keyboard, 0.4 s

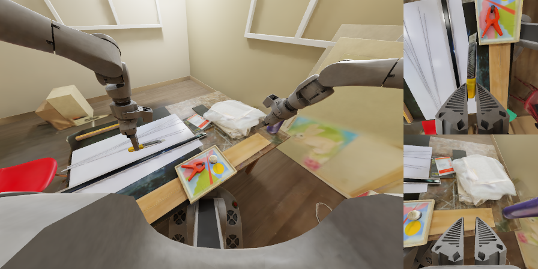R 355 477 536, -9 90 43, 88 -14 46, 35. L -327 457 368, -15 98 -9, 43 -1 -90, 24. Base. Head 0 45. Camera 708, 0 71 70, 100 0 0

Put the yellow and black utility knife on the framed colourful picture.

L> d69 f33 w3 k1 e2 l1 x24
